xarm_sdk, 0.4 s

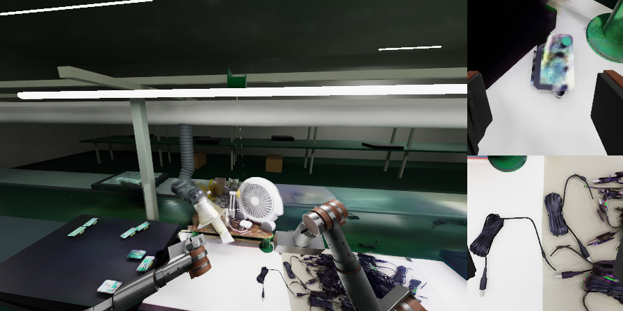R 634 -214 183, 53 -6 -85, -11 -99 0, 72. L 754 248 80, 63 39 -67, 52 -85 1, 50. Base. Camera 132 2 693, 97 1 -25, 1 -100 0
right.set_servo_cartesian([634.3, -214.3, 183.4, -180.0, -32.2, -6.2])
right.set_gripper_position(850)
left.set_servo_cartesian([754.1, 247.5, 80.0, 179.5, -47.9, 32.0])
left.set_gripper_position(594)
base.move(0.0, 0.0, 0.0)

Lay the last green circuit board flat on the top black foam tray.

right.set_servo_cartesian([634.2, -214.2, 183.1, -180.0, -32.2, -6.1])
left.set_servo_cartesian([766.9, 242.9, 67.0, 179.2, -45.3, 28.8])
left.set_gripper_position(589)
